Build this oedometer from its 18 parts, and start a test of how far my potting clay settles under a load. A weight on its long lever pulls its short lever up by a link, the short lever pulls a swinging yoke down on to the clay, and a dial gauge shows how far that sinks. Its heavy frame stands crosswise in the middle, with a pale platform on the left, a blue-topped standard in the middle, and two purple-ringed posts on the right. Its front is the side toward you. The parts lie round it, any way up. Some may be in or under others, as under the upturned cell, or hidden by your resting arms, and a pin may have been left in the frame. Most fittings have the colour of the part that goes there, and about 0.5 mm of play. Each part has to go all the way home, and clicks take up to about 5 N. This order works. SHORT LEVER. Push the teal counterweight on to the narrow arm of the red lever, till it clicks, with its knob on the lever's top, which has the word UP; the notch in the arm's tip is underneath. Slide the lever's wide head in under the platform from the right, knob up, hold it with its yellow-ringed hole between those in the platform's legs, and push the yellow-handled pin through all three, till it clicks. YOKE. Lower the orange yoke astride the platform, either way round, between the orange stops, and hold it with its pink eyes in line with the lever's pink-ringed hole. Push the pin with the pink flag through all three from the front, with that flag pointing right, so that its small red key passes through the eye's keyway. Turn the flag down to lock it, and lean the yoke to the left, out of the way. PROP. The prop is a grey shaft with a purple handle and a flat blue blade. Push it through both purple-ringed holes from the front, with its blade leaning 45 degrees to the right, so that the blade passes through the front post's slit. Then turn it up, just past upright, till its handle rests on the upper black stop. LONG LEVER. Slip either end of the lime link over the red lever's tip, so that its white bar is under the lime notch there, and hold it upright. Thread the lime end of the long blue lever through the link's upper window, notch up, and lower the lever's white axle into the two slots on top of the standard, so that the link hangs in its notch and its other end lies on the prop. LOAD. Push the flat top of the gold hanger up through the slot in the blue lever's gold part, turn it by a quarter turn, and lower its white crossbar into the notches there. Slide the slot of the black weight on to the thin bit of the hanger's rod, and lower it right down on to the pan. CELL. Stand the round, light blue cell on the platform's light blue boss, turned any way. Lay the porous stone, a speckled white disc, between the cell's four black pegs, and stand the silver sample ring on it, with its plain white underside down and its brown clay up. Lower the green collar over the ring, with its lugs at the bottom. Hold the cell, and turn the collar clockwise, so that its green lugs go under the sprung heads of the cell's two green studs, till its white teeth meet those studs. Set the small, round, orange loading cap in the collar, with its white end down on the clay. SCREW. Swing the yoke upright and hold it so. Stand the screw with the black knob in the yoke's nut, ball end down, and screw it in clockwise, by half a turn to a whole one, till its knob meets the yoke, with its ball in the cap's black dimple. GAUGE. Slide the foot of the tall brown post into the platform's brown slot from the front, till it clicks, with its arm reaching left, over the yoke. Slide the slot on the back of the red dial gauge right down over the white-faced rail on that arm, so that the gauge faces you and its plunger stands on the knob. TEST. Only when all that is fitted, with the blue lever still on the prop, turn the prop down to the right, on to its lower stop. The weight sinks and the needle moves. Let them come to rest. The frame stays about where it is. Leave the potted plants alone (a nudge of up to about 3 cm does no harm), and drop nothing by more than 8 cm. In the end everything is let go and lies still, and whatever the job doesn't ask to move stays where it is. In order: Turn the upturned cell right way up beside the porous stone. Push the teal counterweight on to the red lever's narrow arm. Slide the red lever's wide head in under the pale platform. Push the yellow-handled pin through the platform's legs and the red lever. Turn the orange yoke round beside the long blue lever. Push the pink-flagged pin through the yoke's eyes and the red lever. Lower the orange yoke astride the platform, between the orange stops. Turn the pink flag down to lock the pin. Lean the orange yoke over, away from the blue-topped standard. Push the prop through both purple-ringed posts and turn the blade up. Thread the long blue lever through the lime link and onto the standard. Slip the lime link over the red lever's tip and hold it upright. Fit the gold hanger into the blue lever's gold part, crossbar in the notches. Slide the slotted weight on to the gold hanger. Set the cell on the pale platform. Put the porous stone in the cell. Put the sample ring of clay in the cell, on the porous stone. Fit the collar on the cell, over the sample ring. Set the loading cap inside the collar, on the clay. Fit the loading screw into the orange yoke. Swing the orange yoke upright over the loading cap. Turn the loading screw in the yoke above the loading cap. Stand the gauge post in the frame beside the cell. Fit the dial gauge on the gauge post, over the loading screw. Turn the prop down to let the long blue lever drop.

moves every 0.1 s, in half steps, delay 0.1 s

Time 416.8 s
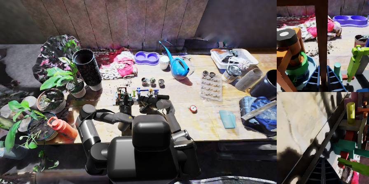C559 R499784399427556539450417526000e574750309 L478761401496527596600500505012e424708333

R504520491e512498498
R504520491e512498500
R506520491495498495500
R504520491495500495500
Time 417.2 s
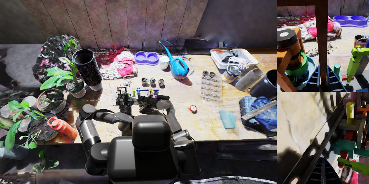C559 R499784399426555539451417525000e575749309 L478761401496527596600500505012e424708333

R504520491
R504520491
R506520491
R506520491
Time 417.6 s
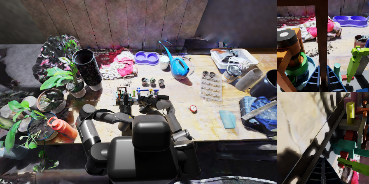C559 R499784399427556539451417526000e575749310 L478761401496527596600500505012e424708333

R504520491 L500502502
R504520491
R506520491 L501502504
R506520491 L501502506
R504520491 L499500506
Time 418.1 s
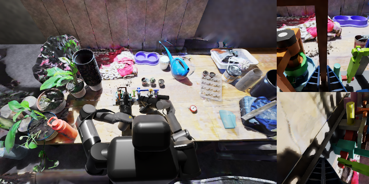C559 R499784399427556539451417526000e575749310 L478761401496527596600500505012e424709333

R504520491 L499502506
R506520491 L499502506
R506520491 L500500500
R504520491 L500500500
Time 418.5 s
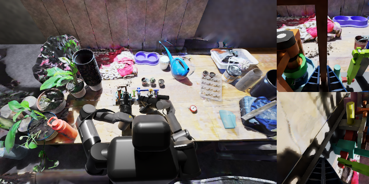C559 R499784399427556539451417526000e575749310 L479761402496527596600500505012e424708333

R504520491
R506520491
R506520491 L499498496
R504520491 L499498492502500500490
R504520491 L498498490
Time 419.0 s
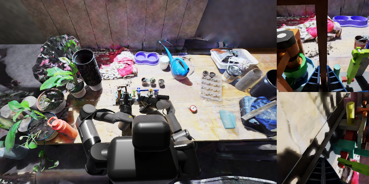C559 R499784399427556539451417526000e575749310 L479761402496527596600500505012e424708333

R506520491 L498500488
R506520491 L499502494
R504520491 L498504500
R504520491 L498504502
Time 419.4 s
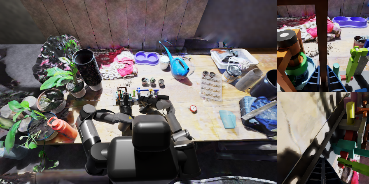C559 R499784399427556539451417526000e575749310 L479760400496526596600500504012e424709333

R506520491
R506520491
R504520491
R504520491
R506520491
R506520491
R504520491
R504520491 L498502500
R506520491 L498502502504500499490
R506520491 L499502504
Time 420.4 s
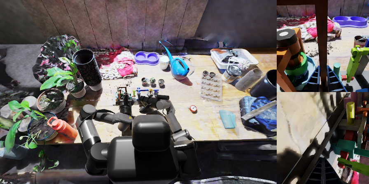C559 R499784399427556539451417526000e575749310 L478761401496526597600499504012e424709333

R504520491 L498502502
R504520491 L499502504
R506520491 L499502504e497512494
R506520491 L499500504e497512494
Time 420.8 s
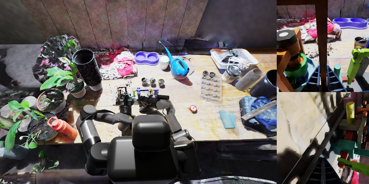C559 R499784399427556539451417526000e575749310 L478761402496525597600499504012e424710332

R504520491 L497502505
R504520491 L497500507502500502490
R506520491 L500500500500500500490
R506520491 L500500500
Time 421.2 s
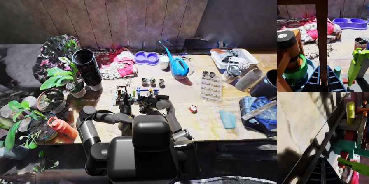C559 R499784399427556539451417526000e575749310 L478761402496524597600500504012e424711332

R504520491
R504520491
R506520491
R506520491 L499498496502500502490
R504520491 L501498492
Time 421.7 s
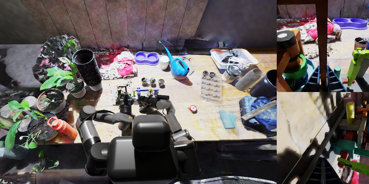C559 R499784399427556539451417526000e575749310 L478761402496524597600499504012e424711332

R504520491 L500498488
R506520491 L502498487
R506520491 L501500494
R504520491 L500502502
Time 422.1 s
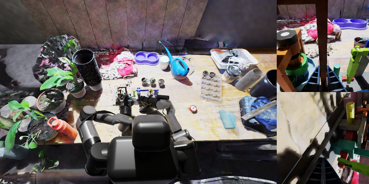C559 R499784399427556539451417526000e575749310 L478761401496523597600500505012e424711332

R504520491
R506520491
R506520491
R504520491
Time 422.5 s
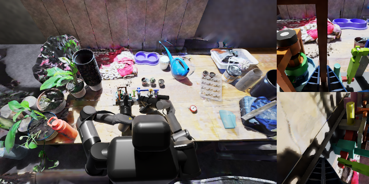C559 R499784399427556539451417526000e575749310 L478761401496523597600500505012e424712332

R504520491
R506520491
R506520491
R504520491
R504520491 L498500500502498502490
R506520491 L498502502508498501490
R506520491 L498502502
R504520491 L496502503
R504520491 L497500507
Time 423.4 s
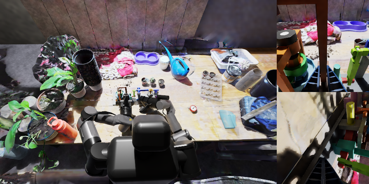C559 R499784399427556539451417526000e575749310 L479761401495520598600500505012e425713331

R506520491 L499500506e493510493
R506520491 L499500506e495512493
R504520491 L497500507502500500490
R504520491 L498500509504500499490
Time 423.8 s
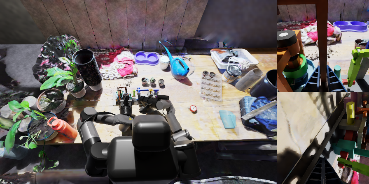C559 R499784399427556539451417526000e575749310 L478761402495520598600500505012e424715331

R506520491 L498500509506500499490
R506520491 L499498508506500501490
R504520491 L499498508506500501490
R504520491 L499498504
